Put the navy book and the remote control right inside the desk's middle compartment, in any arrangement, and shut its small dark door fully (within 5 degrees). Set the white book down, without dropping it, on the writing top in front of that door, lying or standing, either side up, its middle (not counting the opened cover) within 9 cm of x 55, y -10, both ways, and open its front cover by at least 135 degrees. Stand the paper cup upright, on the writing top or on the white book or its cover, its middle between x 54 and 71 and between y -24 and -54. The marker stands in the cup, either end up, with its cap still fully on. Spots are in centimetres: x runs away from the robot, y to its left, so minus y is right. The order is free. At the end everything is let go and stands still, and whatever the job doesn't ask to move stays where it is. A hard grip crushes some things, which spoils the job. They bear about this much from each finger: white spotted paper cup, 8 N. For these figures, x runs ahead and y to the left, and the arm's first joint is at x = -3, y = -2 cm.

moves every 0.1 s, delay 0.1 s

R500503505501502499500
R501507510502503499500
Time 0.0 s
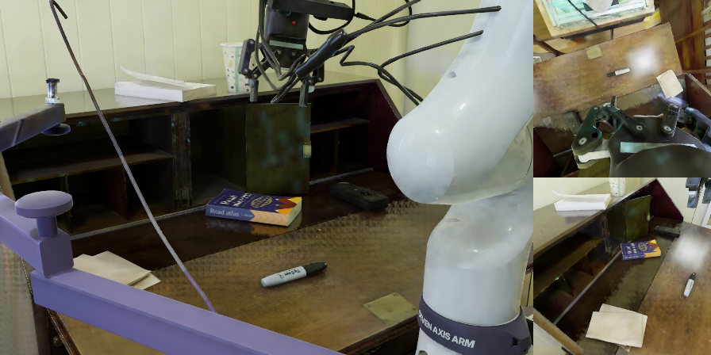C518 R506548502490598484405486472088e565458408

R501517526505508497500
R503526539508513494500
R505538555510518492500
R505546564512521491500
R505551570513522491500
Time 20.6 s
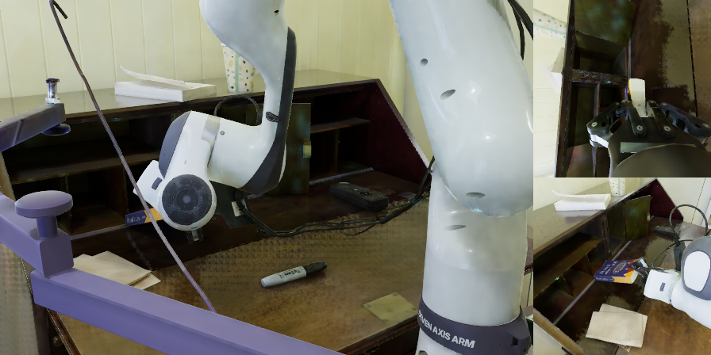C518 R462599519486537592524591466027e520473427

R502498498
R502499498
R502499498
R502499498
hold
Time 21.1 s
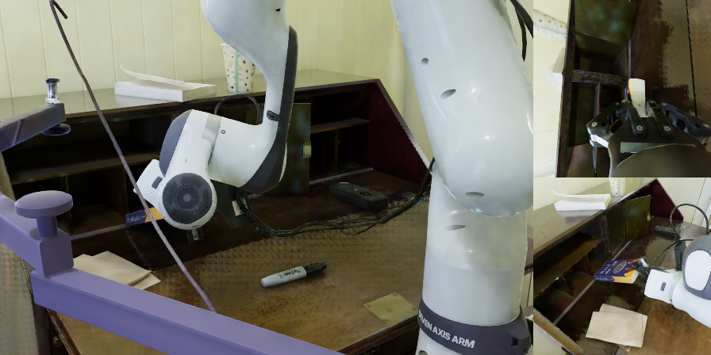C518 R462599519486538591524591466027e520473427

hold
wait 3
R501493499
R502486497
R514481503
R526478508
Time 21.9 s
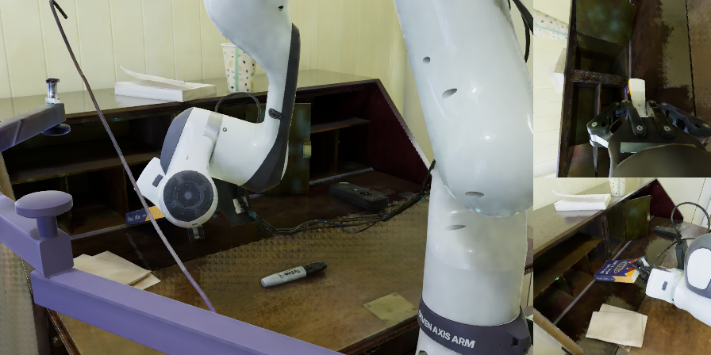C518 R462597518485538591524591466027e522472426

R537483516
R543488522
R541493522
R539497521
R537499521499499503490
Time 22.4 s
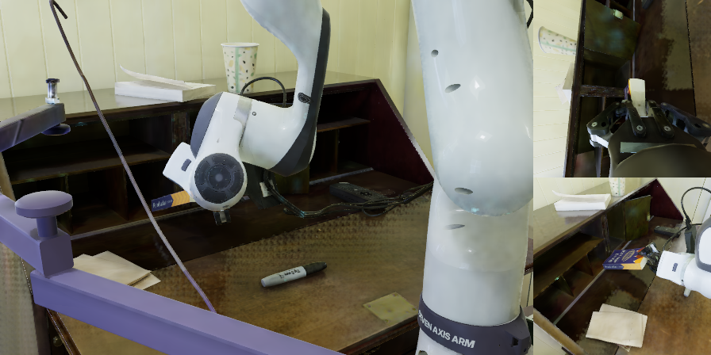C518 R476592525488537592525591467027e531468428

R533500519499499503490
R534500521499499503490
R535500522499499503490
R533500521499498504490
R535499522498499504490
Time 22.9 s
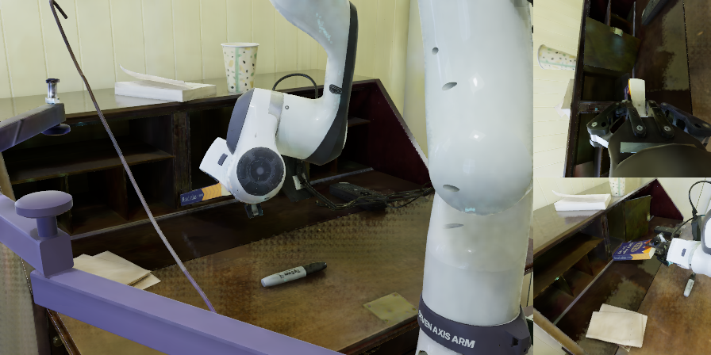C518 R490592533488536592526591468027e536466430

R537499523498499504490
R534499521498499503490
R518500520499499503490
R502501519499499503490
R484503524499499503490
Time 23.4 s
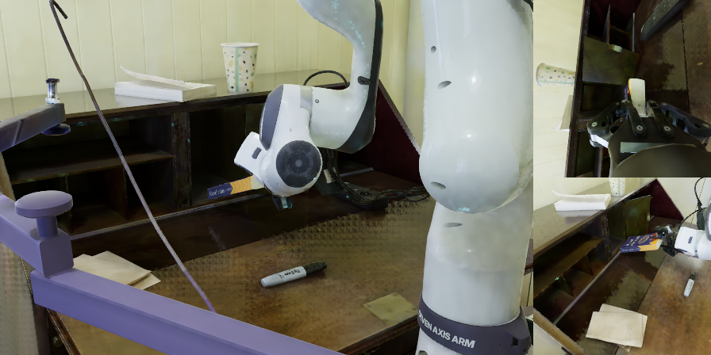C518 R503592541488536592525591468027e539466433

R473505532498498503490
R468509541498498502490
R466513546
R467519547
R468523546
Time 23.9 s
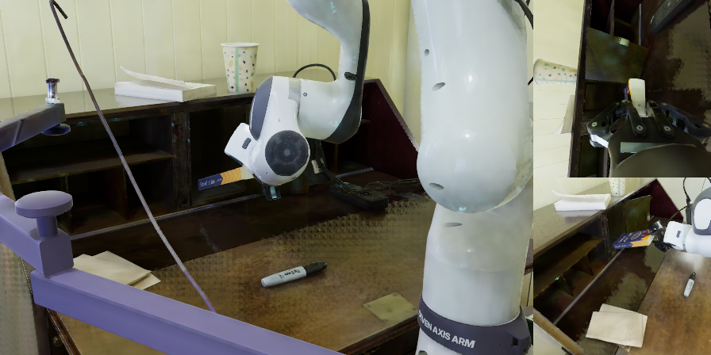C518 R497589550486536592525592468027e535469436

R473524539
R478523532498501502490
R484520522498501502540
R489517515498501502540
R493514510497501502540
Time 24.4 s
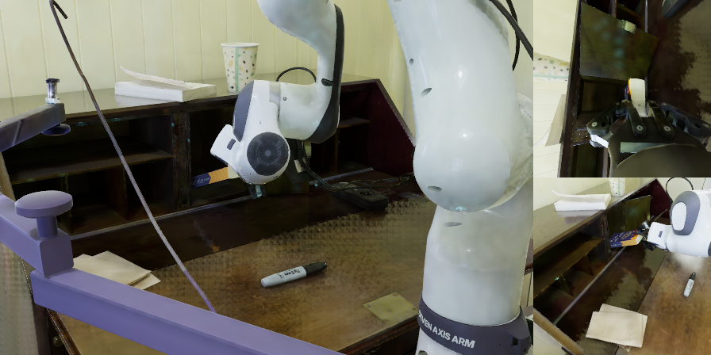C518 R490592561486535592525592469031e528475442

R495513507497500502533
R496514506497500502524
R496515505497500502515
R496514504498500501506
R496511503
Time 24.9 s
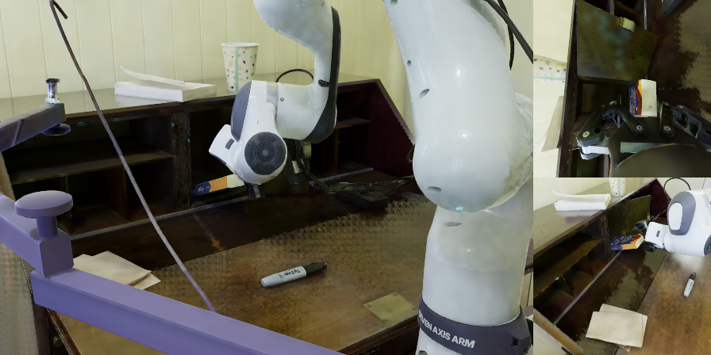C518 R489594562486536592523592467069e526476443

R497506502
R498502501
hold
R500497499
R500497499
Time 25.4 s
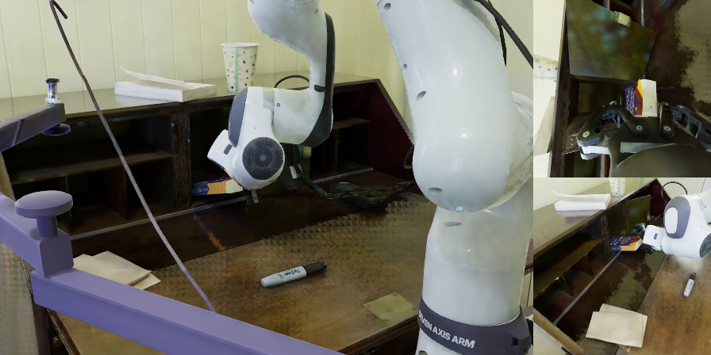C518 R488596563486537592523591467069e524478445

R501497498
R500505502497500498500
R499513506494500496500
R500518506491500494500
R501522506491500491500
R502523505490500490500
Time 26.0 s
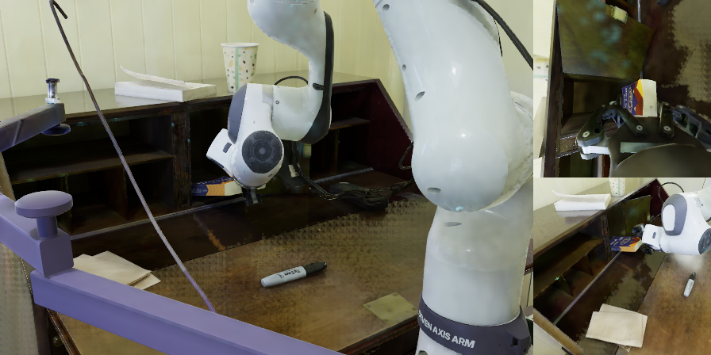C518 R487599563486543589525589461069e524479446

R502524503490501490500
R502524503490501490500
R502524503491501490500
R504519502491500491500
R505514501492500491500
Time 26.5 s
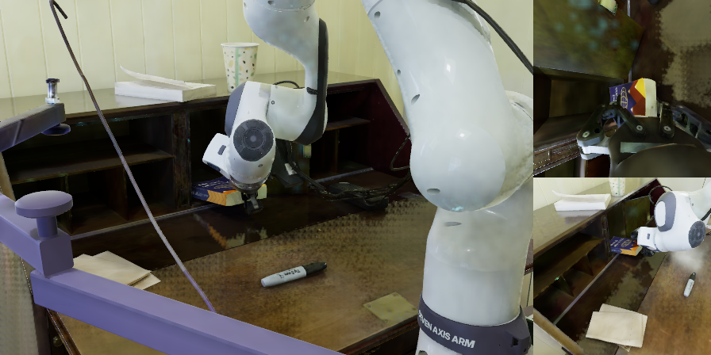C518 R488607563490556582533580450069e522483449

R509508495493500492500
R512505490494500493500
R509502490496500494500
R510501487498500495500
R511500486498500496500
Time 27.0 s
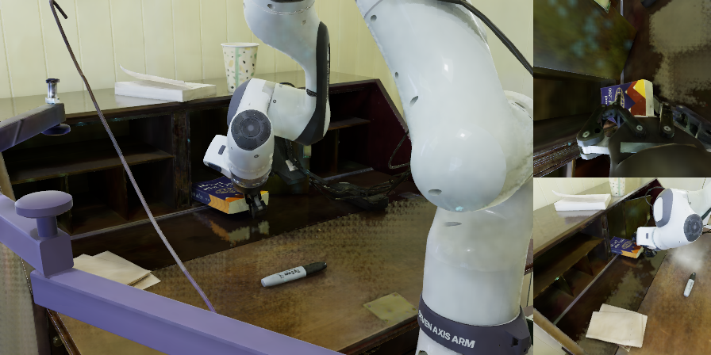C518 R490610561494563577538573443069e521484450

R512500484499501496500
R511498486499501497500
R510496486
R511496486
R512496485
